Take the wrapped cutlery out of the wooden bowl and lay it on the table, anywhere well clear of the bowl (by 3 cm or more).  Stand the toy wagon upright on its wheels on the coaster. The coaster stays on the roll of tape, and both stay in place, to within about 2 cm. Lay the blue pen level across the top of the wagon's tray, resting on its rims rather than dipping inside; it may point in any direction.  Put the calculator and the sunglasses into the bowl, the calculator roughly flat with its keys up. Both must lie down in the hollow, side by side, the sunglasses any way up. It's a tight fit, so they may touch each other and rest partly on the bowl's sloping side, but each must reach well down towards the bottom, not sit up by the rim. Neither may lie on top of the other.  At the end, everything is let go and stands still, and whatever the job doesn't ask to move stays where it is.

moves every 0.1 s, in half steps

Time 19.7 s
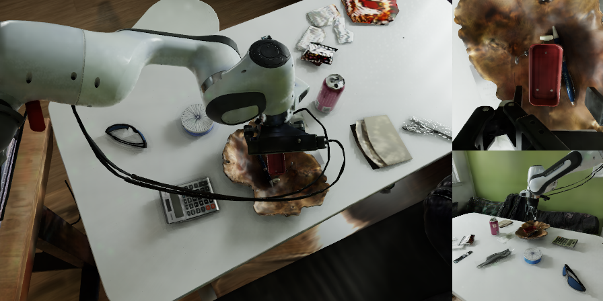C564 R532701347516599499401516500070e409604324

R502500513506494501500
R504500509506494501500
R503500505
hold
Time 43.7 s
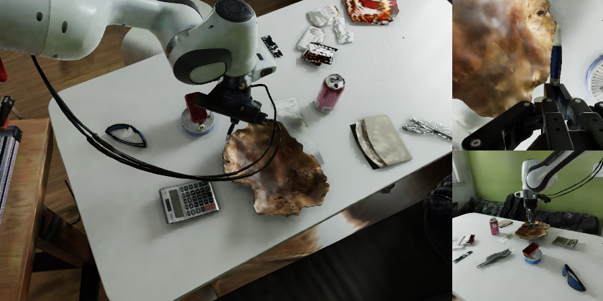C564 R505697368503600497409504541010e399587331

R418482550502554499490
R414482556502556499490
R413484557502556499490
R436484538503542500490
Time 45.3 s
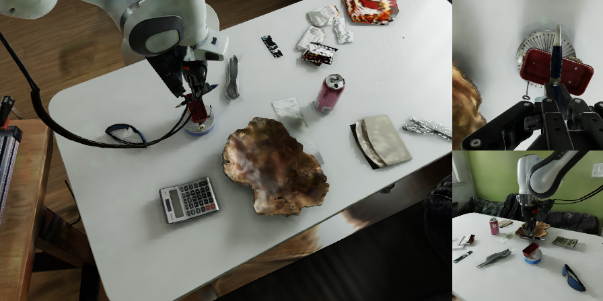C564 R480698387502600496446504584010e386575340

R486488512503512500490
R491488509503510500490
R495486506502506499490
R498486504
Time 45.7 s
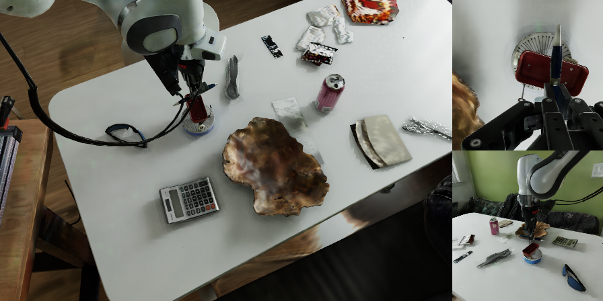C564 R479698388502600496448504585010e385575340

R498486504
R498486504
R498488504
R500492503
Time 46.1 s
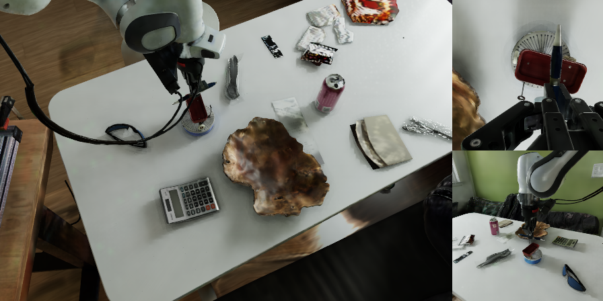C564 R479696388502600496449504586010e385574340

R498496501
hold
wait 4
R500524503
R499544506
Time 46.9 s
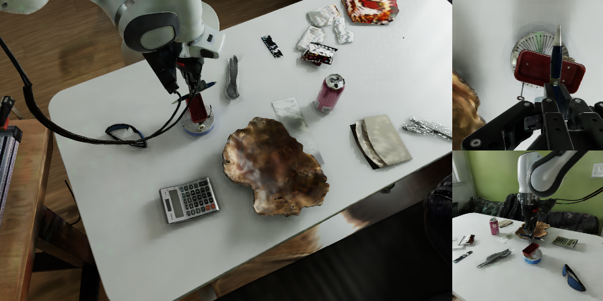C564 R478697388502600496449504586010e384574341

R500552507
R506558508
R510556508
R512550506
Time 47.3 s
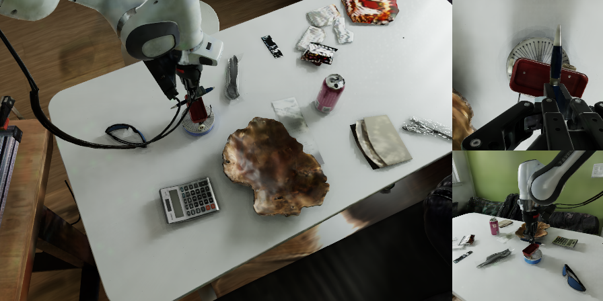C564 R477703388501600496449504586010e386576342

R513538508
R513532508
R513528508
R515528507
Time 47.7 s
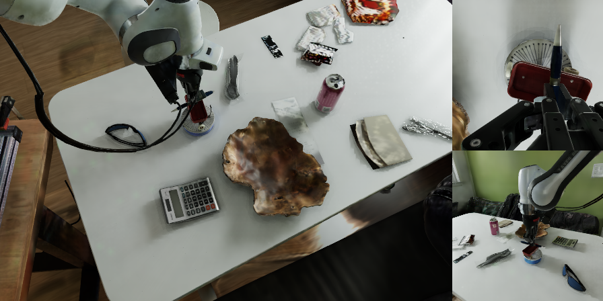C564 R477707388501600496449504586010e387578342

R515526507
R515528507
R515530507
R515524507
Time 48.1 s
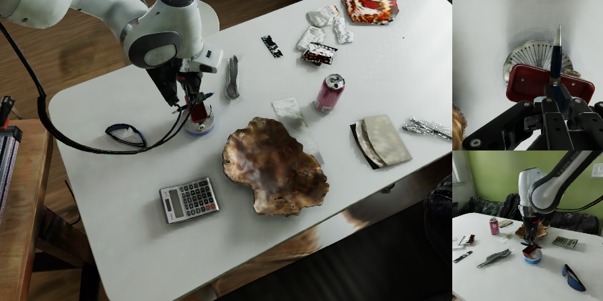C564 R476709388501600496449504586010e388579343

R515520507
R515516507
R516512508
R516512508
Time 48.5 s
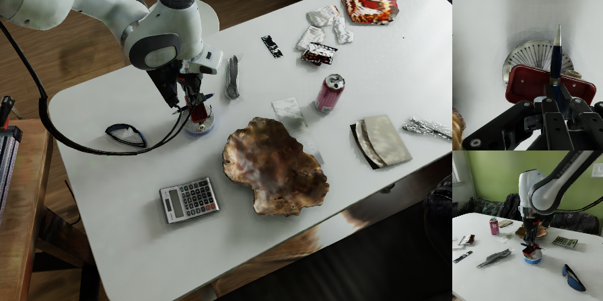C564 R477710388501600496449504586010e388579343

R515510507
R512508506
R510506503
R506502501
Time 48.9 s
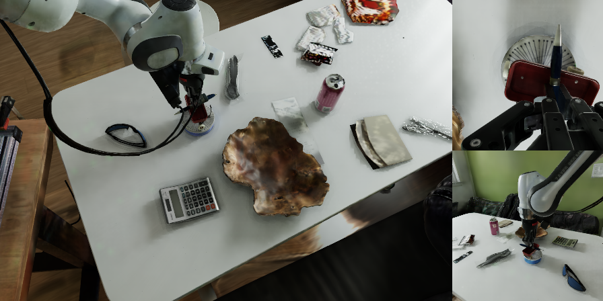C564 R478711389502600497449504586010e389581343

hold
hold
hold
hold
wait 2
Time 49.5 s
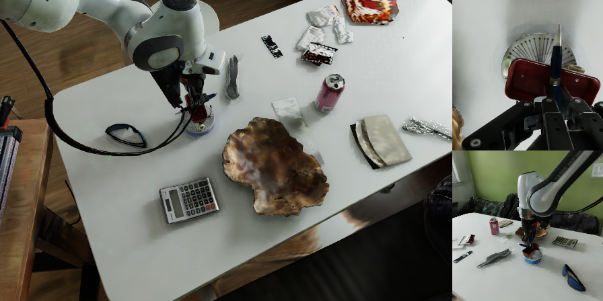C564 R479711389502600497449504586010e390581344

hold
R497498500501500502524
R497498500501500502524
R497498500501500502523
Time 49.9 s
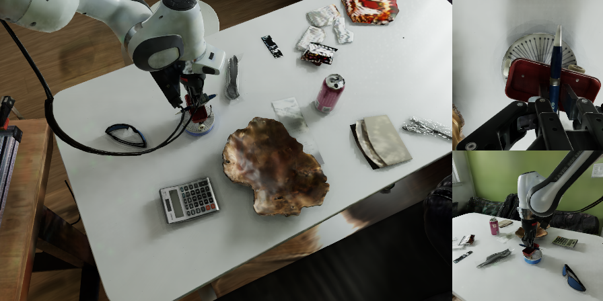C564 R479711389502600497449504586025e390581344

R497498500501500502513
hold
hold
hold
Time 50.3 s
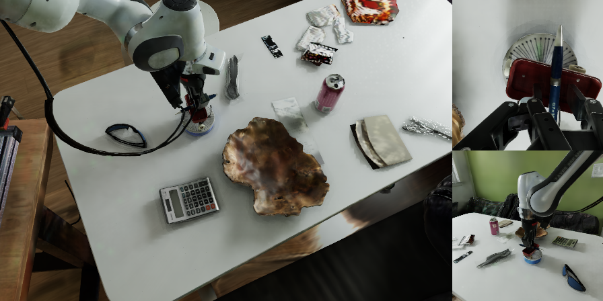C564 R479711389502600497449504586034e390581343

hold
hold
hold
hold
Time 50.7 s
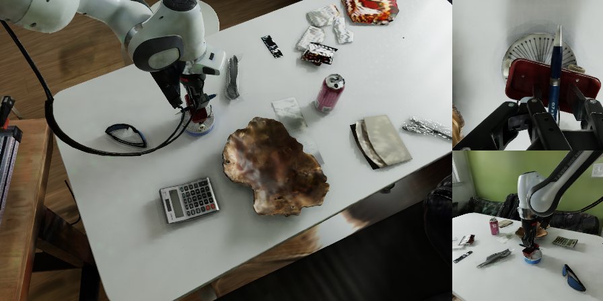C564 R479711389502600497449504586034e389581343

hold
R497454500
R498408497
R492394486504508499500
R489394474513516498500
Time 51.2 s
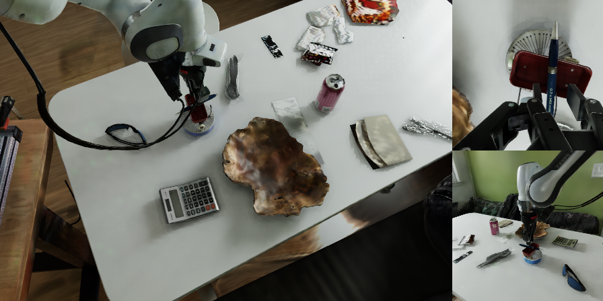C564 R480702389502600498451503587034e387577341

R477430457521526495500
R466464445527534496500
R463490438529538492500
R463500438530540491500
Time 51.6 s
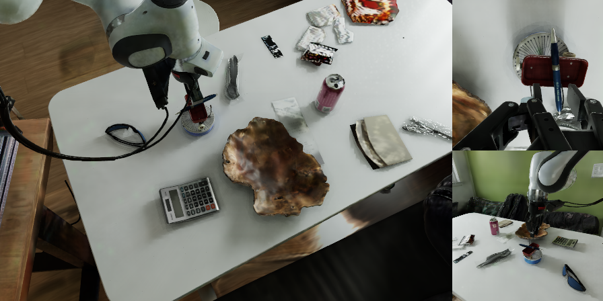C564 R478695383504599511467491594034e382569334

R463500438530540491500
R463496438531538488500
R465492437531538488500
R466490434528540488500
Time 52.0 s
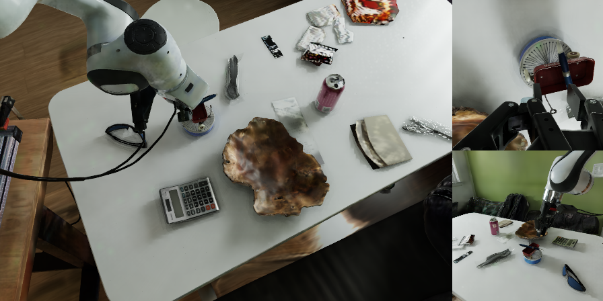C564 R474696375511596526487476596034e378564328

R467490433528540488500
R469490431525540487500
R473492438521534488500
R478494445515528490500
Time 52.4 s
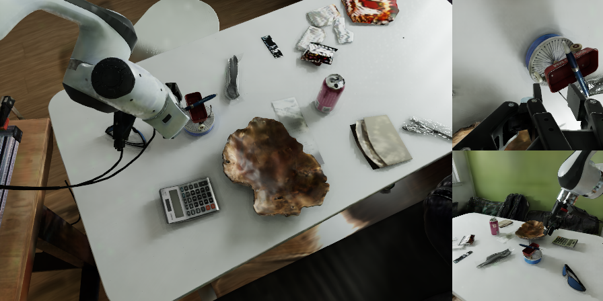C564 R471695367521590537505461592034e375561323

R481494452511522492500
R484494457511520492500
R487496458510520490505
R488496455509522491505
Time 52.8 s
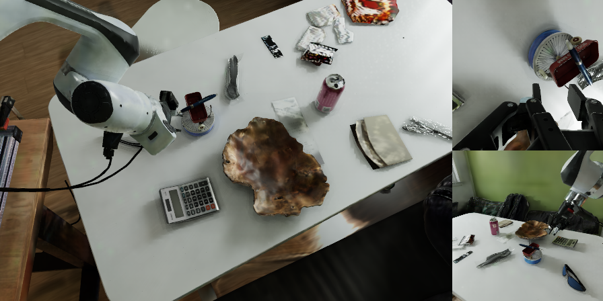C564 R469695363527586543514452587037e374560320

R488498455509522491500
R486500456508522494500
R486500456508520494500
R485500454508520494500
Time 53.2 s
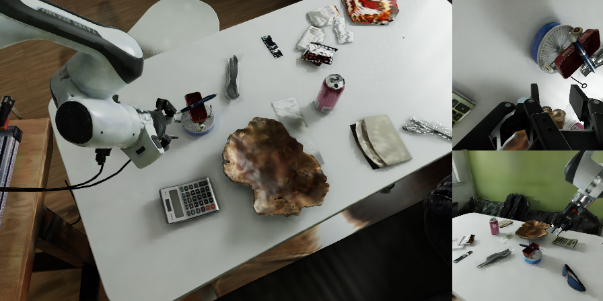C564 R468695359534582546522446581039e373559318

R485500454508520494500
R484500457511520495500
R481502452517526493500
R478502445521532492500
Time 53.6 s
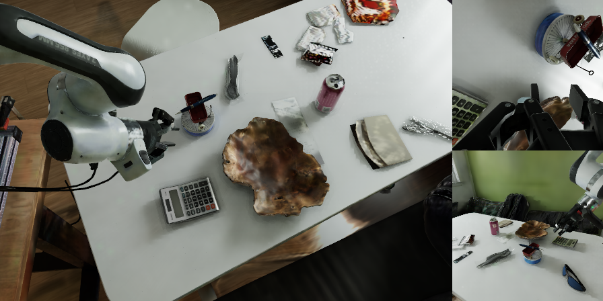C564 R467696354542578547530439573039e372559316

R473506431524538493500
R471510420523540494500
R467514408518542495500
R464518403514544495500
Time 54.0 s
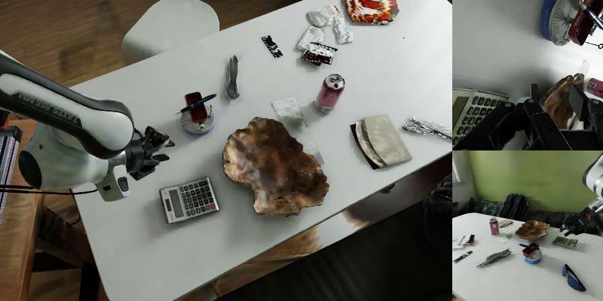C564 R464699343554570547543430557039e371558313

R467514425508534497500
R465518427508534497500
R465522422509536499500
R468518434507530500500
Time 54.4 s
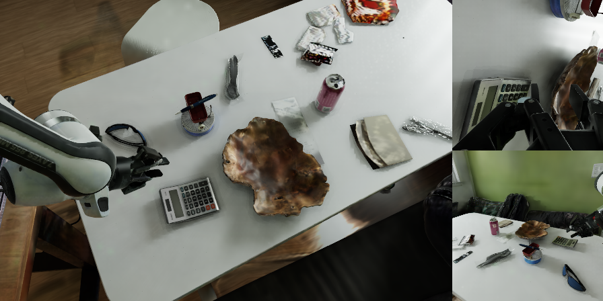C564 R461702333562567540551426544039e371558311

R466524428507530500500
R469524431506530501500
R470528433506530501500
R474524450503522500500
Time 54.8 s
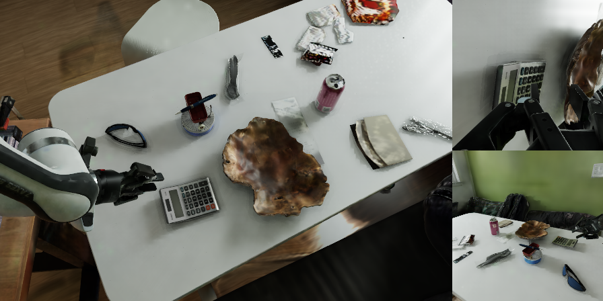C564 R458704325568565533557424533039e371558309

R476524456503520500500
R477526460501518502500
R478526462501516502500
R477528465501514502500
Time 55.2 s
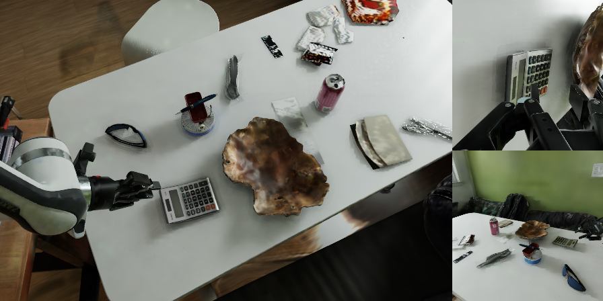C564 R456706320571564528559423525039e371558308

R480526468501512502500
R481526469500512503500
R482524471500512503500
R480524472500510503500
